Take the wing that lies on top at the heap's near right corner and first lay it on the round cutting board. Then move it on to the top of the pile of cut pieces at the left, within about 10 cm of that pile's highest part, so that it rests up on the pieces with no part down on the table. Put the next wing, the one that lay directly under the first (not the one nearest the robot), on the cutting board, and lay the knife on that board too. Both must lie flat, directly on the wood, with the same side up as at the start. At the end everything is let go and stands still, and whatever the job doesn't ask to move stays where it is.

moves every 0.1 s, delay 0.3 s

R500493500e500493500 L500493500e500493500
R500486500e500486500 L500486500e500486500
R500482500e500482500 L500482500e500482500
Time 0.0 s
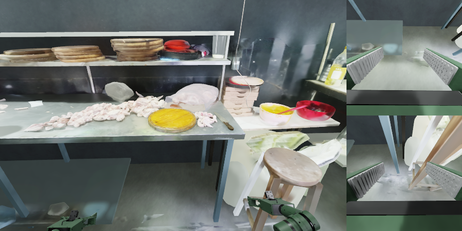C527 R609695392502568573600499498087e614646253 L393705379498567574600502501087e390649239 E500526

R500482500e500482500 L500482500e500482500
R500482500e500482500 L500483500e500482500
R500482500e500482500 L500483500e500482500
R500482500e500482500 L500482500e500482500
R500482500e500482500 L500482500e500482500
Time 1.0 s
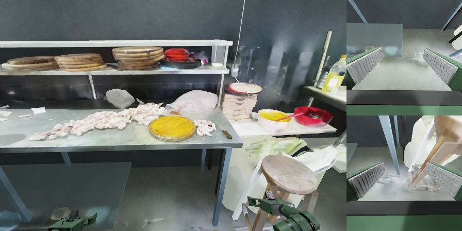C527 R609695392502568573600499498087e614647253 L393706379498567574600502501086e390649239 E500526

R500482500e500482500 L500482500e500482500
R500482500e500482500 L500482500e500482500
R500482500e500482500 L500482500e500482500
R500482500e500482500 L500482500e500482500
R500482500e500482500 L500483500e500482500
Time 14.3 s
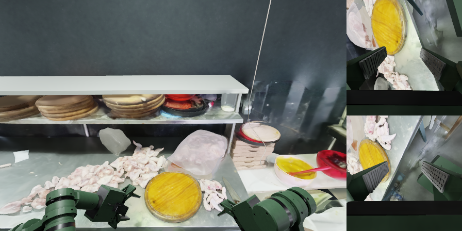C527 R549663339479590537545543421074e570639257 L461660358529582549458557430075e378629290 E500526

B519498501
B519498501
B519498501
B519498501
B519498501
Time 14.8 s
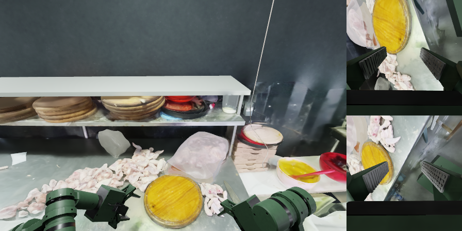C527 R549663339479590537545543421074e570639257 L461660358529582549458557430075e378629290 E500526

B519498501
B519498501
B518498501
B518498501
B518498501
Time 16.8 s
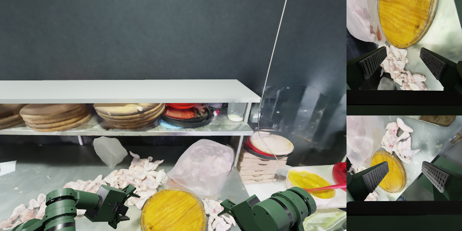C527 R549663339479590537545543421074e570639257 L461660358529582549458557430075e378629290 E500526

B519498501
B519498501
B519497501
B519497501
B519498501
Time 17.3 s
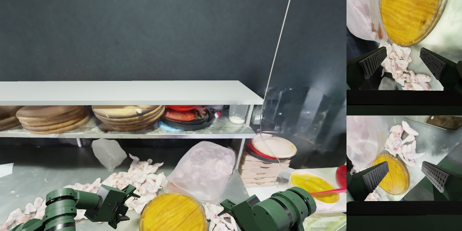C527 R549663339479590537545543421074e570639257 L461660358529582549458557430075e378629290 E500526

B519498501
B519498501
B519498501
B518498501
B518498501
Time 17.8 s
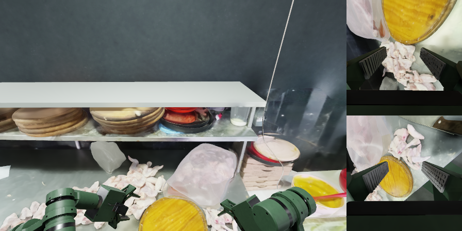C527 R549663339479590537545543421074e570639257 L461660358529582549458557430075e378629290 E500526

B518498501
B519498501
B519498501
B519498501
B519498501
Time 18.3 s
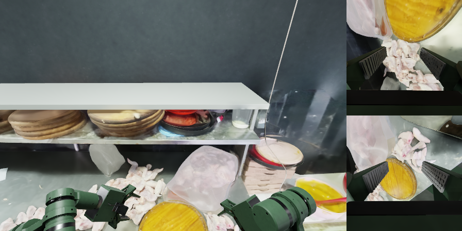C527 R549663339479590537545543421074e570639257 L461660358529582549458557430075e378629290 E500526

B514498501
B509498500
hold
hold
hold
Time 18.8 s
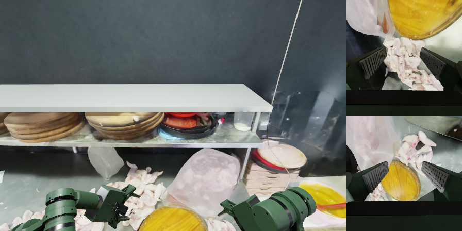C527 R549663339479590537545543421074e570639257 L461660358529582549458557430075e378629289 E500526

hold
E500643
E500643
E500599
E500528
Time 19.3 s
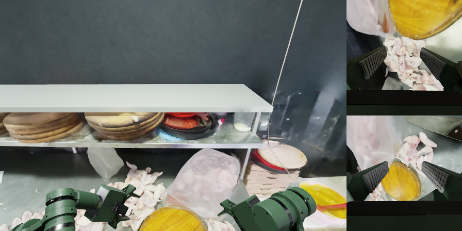C532 R549662338479590537545543421074e570638256 L461659357529582549458557430075e378627289 E500529

hold
hold
L504505505501498499491
L509510509503496498491
L513517513504495498481e522522479
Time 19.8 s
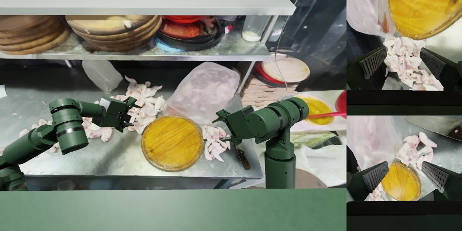C556 R549655335479590537545543421074e570631253 L461652353529582549458557430075e379622285 E500555

L516521517505494498488e529526474
L518522516505494497481
L517522515504495497490
L512516512503496498488e523514480
L509511508503497498500e524514478
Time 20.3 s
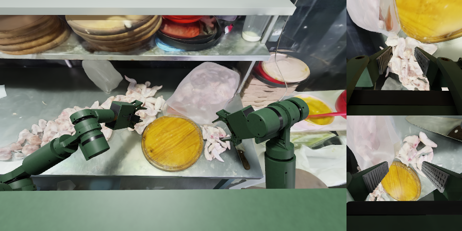C556 R549655335479590537545543421074e570631253 L467660361527577558466564431050e387629278 E500555

L505507503
L501502500
hold
hold
L501507505500498500500
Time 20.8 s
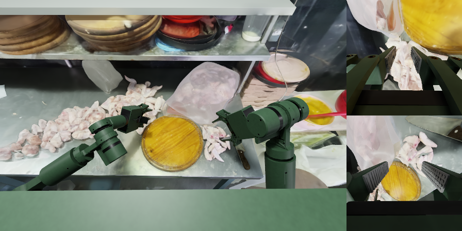C556 R549655335479590537545543421074e570631253 L472666366527573563472569433036e395635270 E500555

L503513511500496500500
L504513512e517502495
L504512511e516502494
L503511508
L502508507
L501505503499500501488
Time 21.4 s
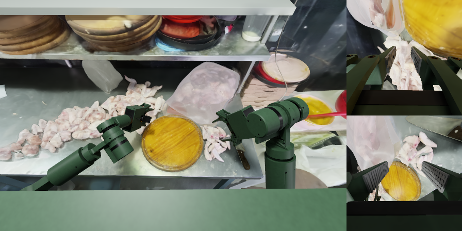C556 R549655335479590537545543421074e570631253 L474671370524573564474569432036e399635269 E500555

L500503499499500501488e508502494
L499502498500500500477e508504490
L500502498500499499486
L500501498500500500480
L500500499500500500483
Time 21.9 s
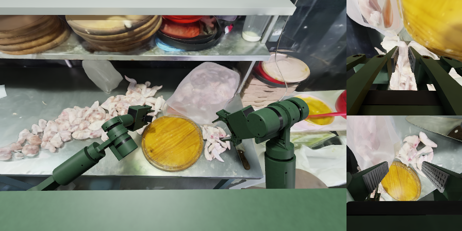C556 R549655335479590537545543421074e570631253 L474675372524573564474568432021e402636268 E500555

L500500500500500500484
L500500500500500500484
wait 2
L504497497
L508495494
L509490492
L509486491
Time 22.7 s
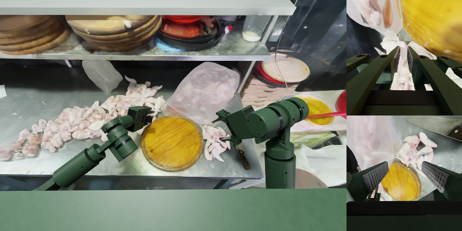C556 R549655335479590537545543421074e570631253 L475675372524573564474569432016e403636266 E500555

L510483490e517501493
L511481488e521501491
L516485483
L519488480
L518491481
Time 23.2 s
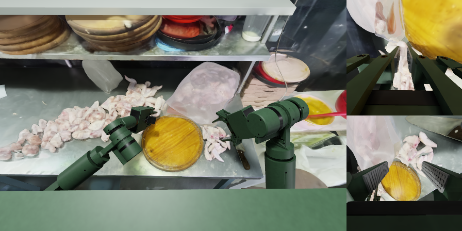C556 R549655335479590537545543421074e570631253 L479669367524573564474568432015e409637264 E500555

L515494484e521501483
L508497492e516501485
L502500497
hold
hold
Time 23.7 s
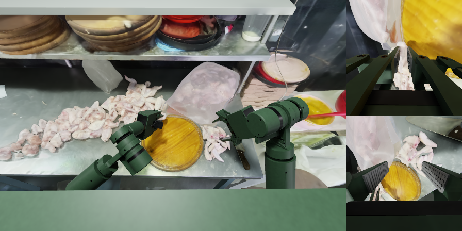C556 R549655335479590537545543421074e570631253 L487664358524573564474569432015e417637258 E500555

hold
L503501495501505499490
L506503489502510498490
L509507480504516497490
L511509474506521497490e464510473
L510511472506522497490e463507474
L511511471505522496490
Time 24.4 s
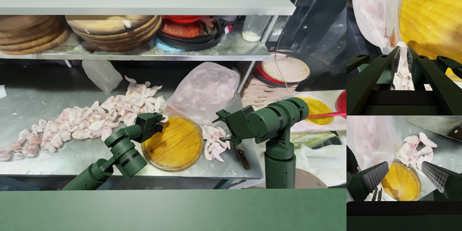C556 R549655335479590537545543421074e570631253 L490664354533570563469571437015e412639255 E500555

L507512480504516497490
L503513489502508499490
L500511495501503500490e500501489
L499509499e507502486
L501505499499500500514
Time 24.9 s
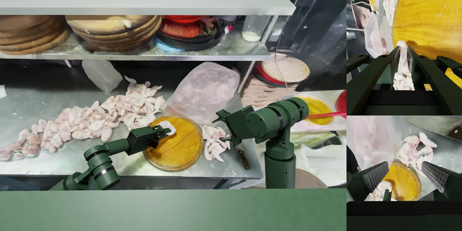C556 R549655335479590537545543421074e570631253 L496670341559562553455579458015e393642247 E500555

L501500500500500500510
L501497501500500500520
L501498500500500500513e509501495
L501498501500500500509e508501494
hold
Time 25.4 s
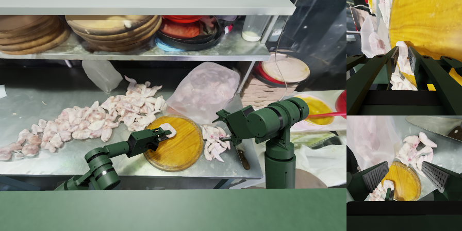C556 R549655335479590537545543421074e570631253 L496673341559561552454579460024e393642244 E500555

hold
hold
hold
L496495497
L492491493
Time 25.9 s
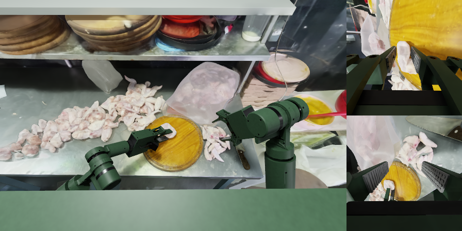C556 R549655335479590537545543421074e570631253 L496673341559562552454579459034e395642243 E500555

L491490491
L491490491
L491491492e500500488
L491492493e502501487
L496495495
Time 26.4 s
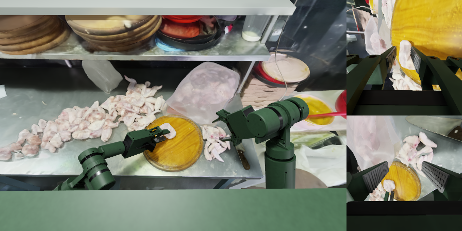C556 R549655335479590537545543421074e570631253 L493669338559562552454579459034e393643241 E500555

hold
hold
hold
hold
L505507504
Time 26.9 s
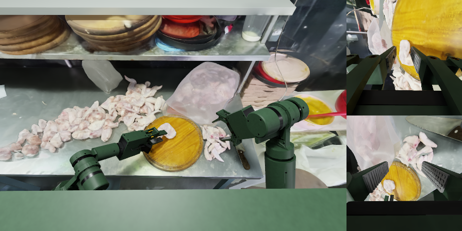C556 R549655335479590537545543421074e570631253 L490666336559562552454579460034e394643238 E500555

L511514509500499500500
L513514510
L512512510
L509509509
L507507507e512500499
L504504503500499500490e510500495
L501501500500499499490
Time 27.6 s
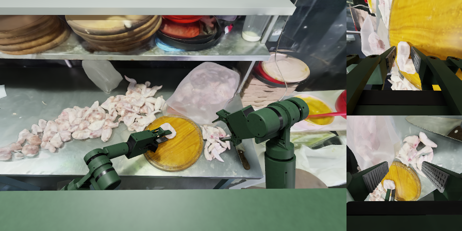C556 R549655335479590537545543421074e570631253 L496673340559562552454579459034e397643239 E500555

L499500499500500499476
L499501499500500500484
L500501500500500501479
L499501500500500500483
L499500500500500500484
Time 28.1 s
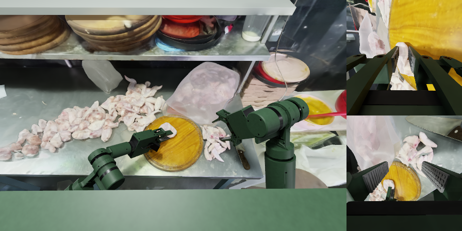C556 R549655335479590537545543421074e570631253 L497675341559561553455579459020e400643239 E500555

L499500499500500500484e505500497
L500500500e505500497
hold
hold
hold
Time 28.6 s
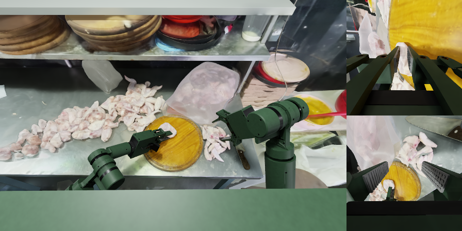C556 R549655335479590537545543421074e570631253 L497675341559561553455579460016e400643238 E500555

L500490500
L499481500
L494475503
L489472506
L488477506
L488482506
